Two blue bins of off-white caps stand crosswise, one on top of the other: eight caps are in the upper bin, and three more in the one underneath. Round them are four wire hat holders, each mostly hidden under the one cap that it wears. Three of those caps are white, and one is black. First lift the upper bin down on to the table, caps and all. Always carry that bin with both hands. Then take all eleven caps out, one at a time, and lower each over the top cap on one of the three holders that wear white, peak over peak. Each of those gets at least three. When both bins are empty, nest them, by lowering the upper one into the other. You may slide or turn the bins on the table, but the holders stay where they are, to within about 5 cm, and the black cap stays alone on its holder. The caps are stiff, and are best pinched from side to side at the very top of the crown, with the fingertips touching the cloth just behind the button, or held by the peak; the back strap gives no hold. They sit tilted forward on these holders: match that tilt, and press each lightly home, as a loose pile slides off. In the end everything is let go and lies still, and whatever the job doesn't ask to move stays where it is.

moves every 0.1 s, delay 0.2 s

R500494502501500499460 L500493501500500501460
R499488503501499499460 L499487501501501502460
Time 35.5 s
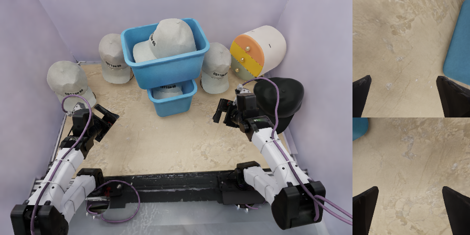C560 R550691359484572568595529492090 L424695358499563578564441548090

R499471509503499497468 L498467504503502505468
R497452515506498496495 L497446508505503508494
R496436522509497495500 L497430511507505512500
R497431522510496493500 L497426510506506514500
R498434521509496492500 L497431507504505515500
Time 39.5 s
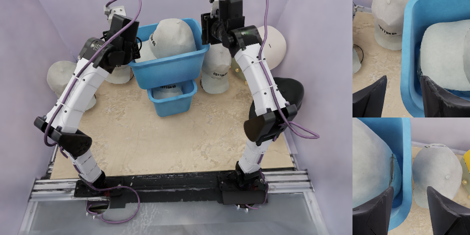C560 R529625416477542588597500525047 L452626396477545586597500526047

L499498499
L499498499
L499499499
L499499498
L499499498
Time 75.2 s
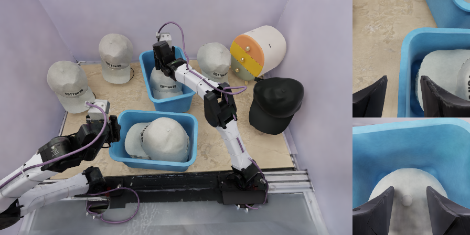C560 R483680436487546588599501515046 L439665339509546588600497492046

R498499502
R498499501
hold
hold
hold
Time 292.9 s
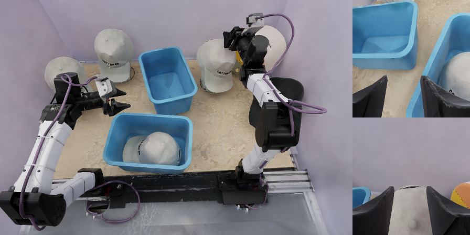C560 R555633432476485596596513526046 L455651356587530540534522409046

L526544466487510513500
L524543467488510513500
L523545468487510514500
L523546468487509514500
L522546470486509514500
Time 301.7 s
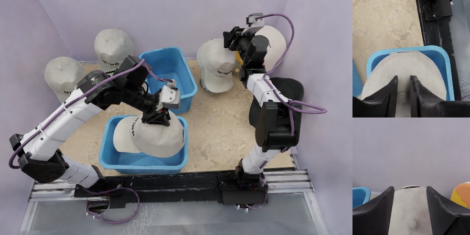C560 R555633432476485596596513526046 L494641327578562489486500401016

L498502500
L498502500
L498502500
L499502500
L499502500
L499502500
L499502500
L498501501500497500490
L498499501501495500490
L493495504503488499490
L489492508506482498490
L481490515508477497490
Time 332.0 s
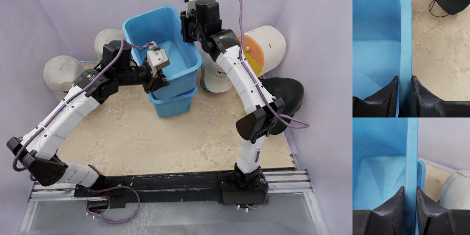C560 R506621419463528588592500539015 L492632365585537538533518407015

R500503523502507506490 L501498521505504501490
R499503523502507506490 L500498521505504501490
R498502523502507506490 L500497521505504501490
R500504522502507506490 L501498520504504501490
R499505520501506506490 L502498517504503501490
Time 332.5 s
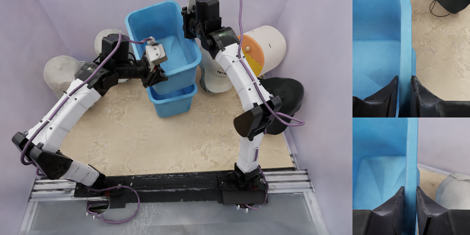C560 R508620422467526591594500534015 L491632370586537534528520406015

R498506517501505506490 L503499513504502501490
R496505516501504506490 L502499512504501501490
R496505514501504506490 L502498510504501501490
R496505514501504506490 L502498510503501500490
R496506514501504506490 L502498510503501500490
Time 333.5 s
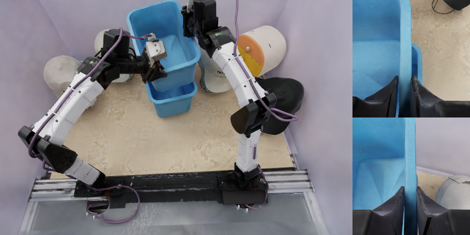C560 R508623427471526592595503530015 L491633374586539533527521406015

R499496499 L502493499503501498490
R499497499 L502494499
R499499498 L502494498
L502494497
R500501498 L502495497
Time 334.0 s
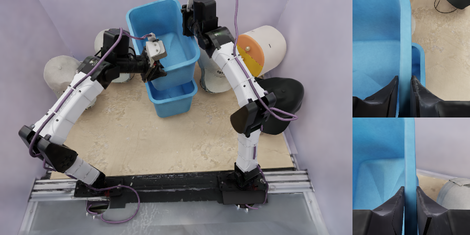C560 R507621428471523593596503529015 L490633375586539534527523406015

R500501498 L502495497
R500502497 L502496497
R500502497 L502496497
R500502497 L502496497
R500501497 L501496497
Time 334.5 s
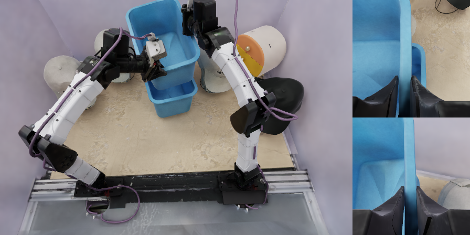C560 R507621428471522593596505529015 L490633375586538535527523407015

R500501497 L501496497
R500501497 L502496497
R500501497 L501496497
R500501497 L501496497
R500502497 L501497497
R500502498 L501497497
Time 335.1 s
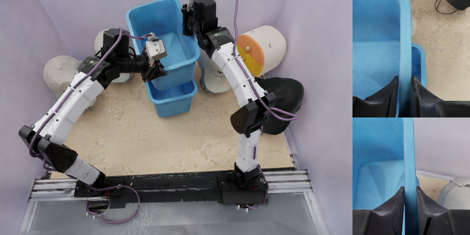C560 R507621428472522593596505528015 L491632375586538534527523407015

R500503498 L501497498
R500504499 L501498498
R500504499 L501498499
R499504499 L500498499
R499504499 L500498499
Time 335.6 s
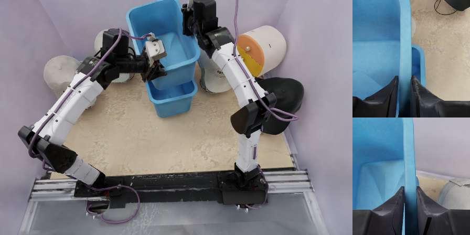C560 R507620428472522593596505528015 L491632375586537534527523407015

R499503500
R499503500
R500503499499500500490 L500501499
R501503498 L499503498
R502506495500501501490 L499506495500501500490
R503508492500502501490 L498508492501502501490
R501510494 L497512494
R499508498503502501490 L497513499
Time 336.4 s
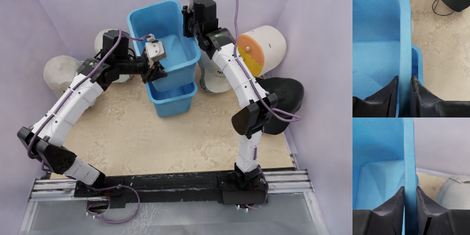C560 R508623426472525593596505527015 L491634373587537532526521406015

R495508502504502501490 L494515502
R492508504504502501490 L491515504503499501490
R490506502504502501490 L489513502503499501490
R489504500504502501490 L487512500503500501490
R492504496504503501490 L490512497503500501490
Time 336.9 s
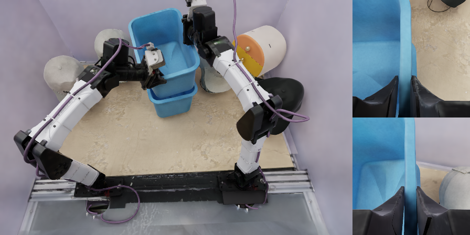C560 R507629423472526592596505528015 L490638370587537531525520405015

R496503494504503501490 L493512496503501501490
R500504493504503501490 L497513495504501501490
R502505493504503501490 L500513494503500501490
R502508494503502501490 L501515494
R502510495503502501490 L501516495
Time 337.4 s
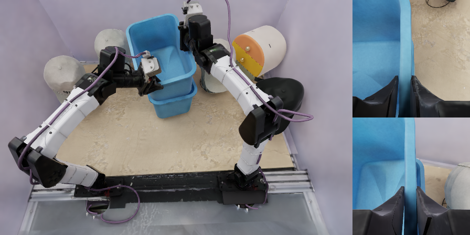C560 R505632420472525593596505528015 L487642367587537531525521405015

R500512499502502501490 L501518499
R500515502 L500520502
R500518508501501501490 L501520507499498502490
R502520511499501502490 L502520510498498503490
R505523518496501503490 L505516515495498504490
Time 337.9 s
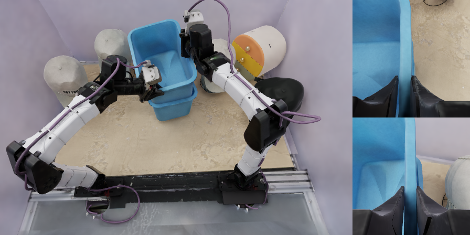C560 R506638416473525593596505527015 L488648364588536531524522405015

R508527524493501504490 L508515521492498506490
R510535529490501505490 L510517526490499507490
R509541532488501506490 L510519528487498508490
R506543530488500506490 L507522526488498508490
R505545526488500505490 L505525524488498507490
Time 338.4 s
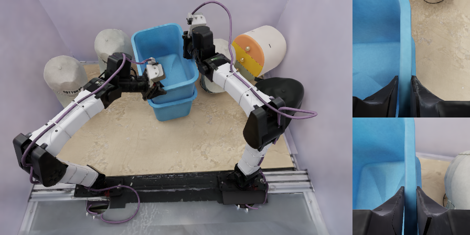C560 R509644422473529592596510525015 L490650368587541528523516404015

R503547520490500504490 L503532519490499506490
R501546516492500503490 L501536515492499505490
R499543513494500502490 L500537511494499504490
R499535511496500502490 L499532510496499504490
R498534510496500502490 L499533510497499504490
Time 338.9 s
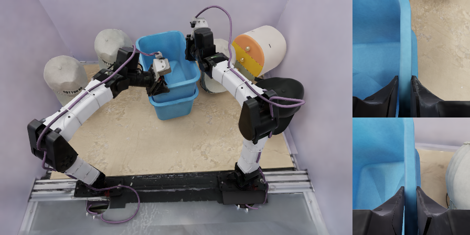C560 R511654426472535589596515524015 L492655373585546525523509403015

R498533510497500502490 L499533509497499504490
R499533510497500501490 L499534509497499503490
R498532510497500501490 L498533509497499503490
R498530510 L498531509498499503490
R498528510 L498530509498499504490
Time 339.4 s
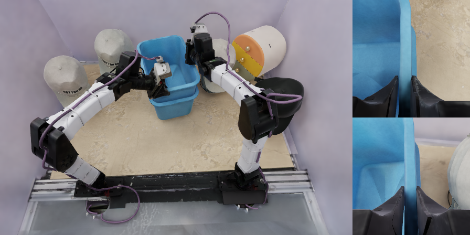C560 R511660426472537589596515524015 L492660373585546524523508403015

R498528509 L498530508497499504490
R498529509 L498530508497499504490
R498527508497500501490 L498528508497499504490
R498526508497500501490 L498526507497499504490
R498524508497500501490 L497524507497499504490
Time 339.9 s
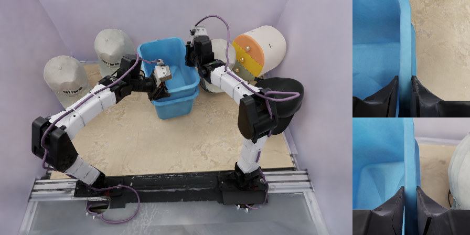C560 R511663427472536589596516524015 L492663373585546525523508403015

R498524508497500501490 L497523507497499504490
R498523508497500501490 L497523507497499504490
R498523508497500501490 L497522507497499504490
R498522507497500501490 L498521506496499504490
R500518503496500501490 L498518503496499503490
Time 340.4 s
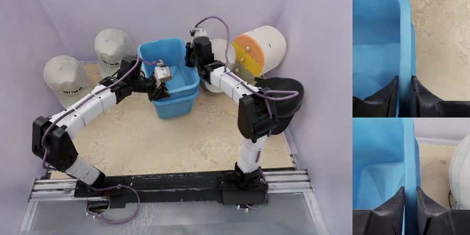C560 R511665428472535589596516524015 L492665374585546525523509403015

R500513499496500500490 L498513499496499503490
R500508497497499499490 L498508497497499502490
R500506496497499499490 L498506496497499502490
R500506496497499499490 L498506496497499502490
R500506496497499499490 L498506497497499502490
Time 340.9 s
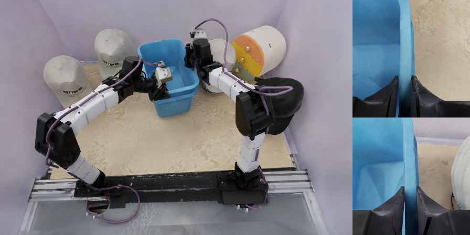C560 R510668430471536589596518523015 L492668376585547525523509403015

R500506496497499499490 L498506497497499502490
R500505497497499499490 L498506497497499502490
R500505497497499499490 L498505497497499502490
R500505497 L498505497497499502490
R500504497 L498505497497499502490
R500504497 L498504497497499501490
R500504497 L499504498
R500504497 L499503498
R500503498 L499503499
R501503498 L499502499
R501503498 L499502499
R501502499
hold
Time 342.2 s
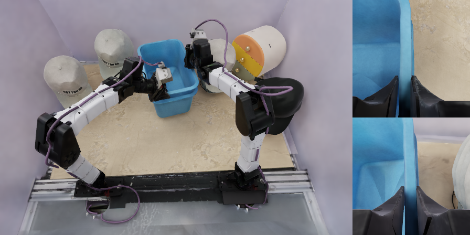C560 R510669429471537588595518524015 L492668375584548525524508403015

hold
R501501500500501499532 L500499501500500500532
R501500500500501499532 L500499501500500500532
R501500500500501499529 L500499501501500500529
R493495500502498501500 L501493509506500498500
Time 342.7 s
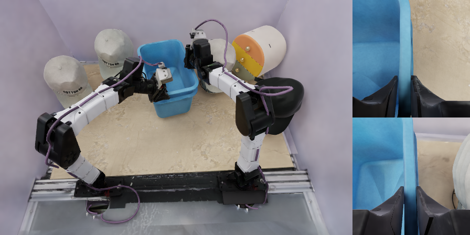C560 R513670429473540588596517521044 L492671372583551521524502403044

R488492499503497501500 L501493511507500498500
R488492499503497501500 L501493510506500498500
R489492500503497501500 L501493510506500498500
R491487500503498501500 L502488508506500498500
R492481499503498501500 L503482506506500498500
R494466498503498501500 L502467503505500499500
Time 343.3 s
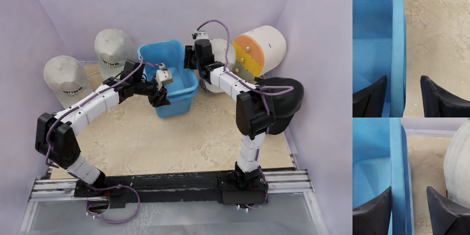C560 R513671429474541588596517521046 L492670373583551521523502403046

R497453495 L502452501505500499500
R498443491 L500436500505500499500
R499437487 L499434495
R500454486 L497457492
R502472486 L496480491498500503500
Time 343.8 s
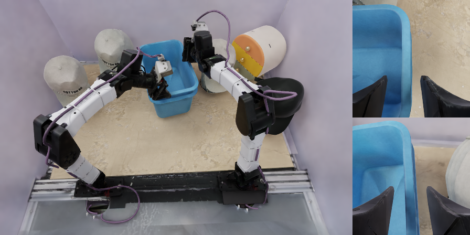C560 R512659430473538589596518522046 L493657374585547524524507403046

R503491487 L495501493496499504500
R503495488 L496503495497499503500
R502491491 L498499498
R501488492 L499498500
R501487493 L499497500
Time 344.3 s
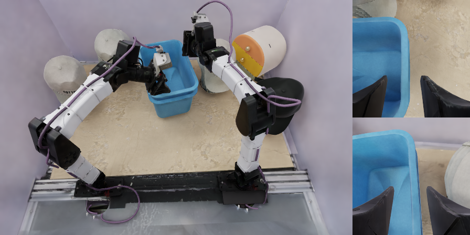C560 R511653429473540588596517522046 L492650372585548523523506403046

R500486494 L499496501
R500489496 L500495502
R500495499 L500496502
R500502501 L500497501
R500505502
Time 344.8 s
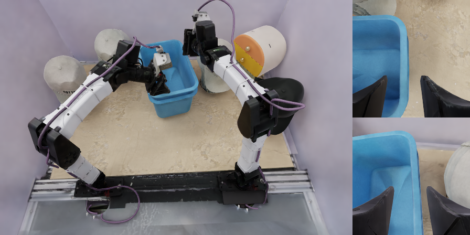C560 R512648427472538588596518523046 L492649372584549523523506403046

R500505502
R500505502
R500505502
R500505502
R500505502
R500505502
R500505502
R500505502
R500505502
R499504502
R499504502
R500504501
R500502501
hold
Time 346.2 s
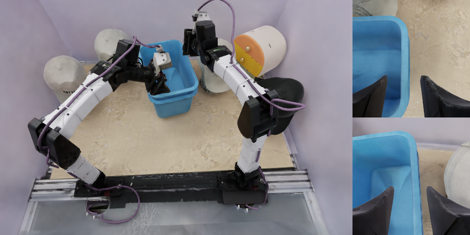C560 R512649427472538588596517523046 L492649372584549524524506403046

hold
hold
hold
hold
hold
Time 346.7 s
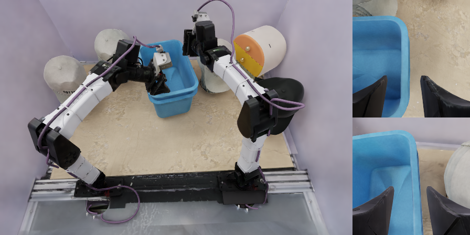C560 R512649427472539588596517523046 L492649372584549524524506403046

done
